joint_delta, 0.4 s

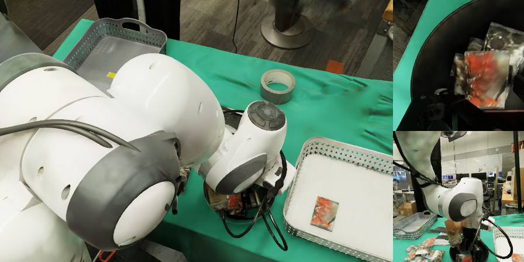R joints -1 6 -8 -151 7 155 29, 420 -70 37, -3 3 -100, 72 70 0, 70. Camera 10 -227 961, 45 32 -83, 58 -82 0

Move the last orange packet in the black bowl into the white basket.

R500499501500500500500462
